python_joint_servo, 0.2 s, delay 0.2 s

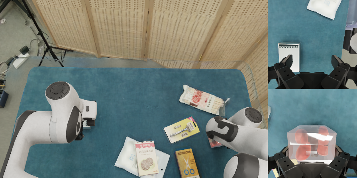R joints -10 1 -16 -156 2 158 5, 357 -429 81, 0 0 -100, -98 -19 0, 85. L joints 1 -40 0 -154 -1 113 44, 328 249 300, -2 -2 -100, -100 -3 2, 85. Camera 67 34 1179, 45 0 -89, 2 -100 1
right.servo_j([-0.183, 0.025, -0.277, -2.729, 0.033, 2.755, 0.096])
right.gripper.move(0.085)
left.servo_j([0.013, -0.691, 0.002, -2.690, -0.020, 1.973, 0.774])
left.gripper.move(0.085)

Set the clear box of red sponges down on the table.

right.servo_j([-0.182, 0.041, -0.276, -2.720, 0.035, 2.757, 0.096])
